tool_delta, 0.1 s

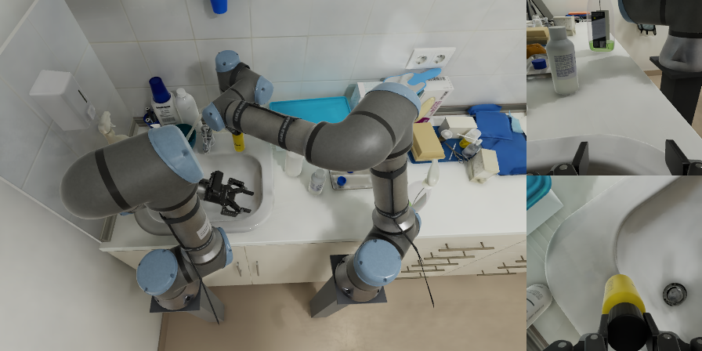R -112 852 731, 0 100 0, -52 0 -85, 33. L -56 946 461, 93 34 -13, -13 0 -99, 69. Camera 1015, -1 85 52, 100 1 0

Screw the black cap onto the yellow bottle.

R480491501500500506467 L500500500500500500501
